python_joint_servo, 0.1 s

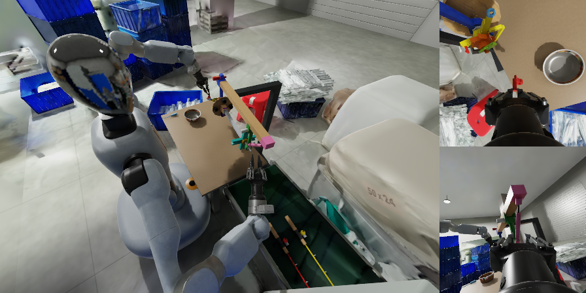R joints -60 12 -5 95 104 27 -63, 452 -245 668, 47 80 37, 88 -40 -26, 28. L joints 94 34 -42 -84 -23 -26 48, 549 432 594, 36 -17 -92, -79 46 -40, 12. Camera 75 -585 1304, 32 57 -76, 87 -49 0
right.servo_j([-1.055, 0.204, -0.080, 1.665, 1.811, 0.471, -1.098])
right.gripper.move(0.028)
left.servo_j([1.641, 0.591, -0.734, -1.473, -0.401, -0.445, 0.830])
left.gripper.move(0.012)

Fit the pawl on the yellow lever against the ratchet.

left.servo_j([1.691, 0.618, -0.768, -1.412, -0.488, -0.471, 0.858])
left.gripper.move(0.000)
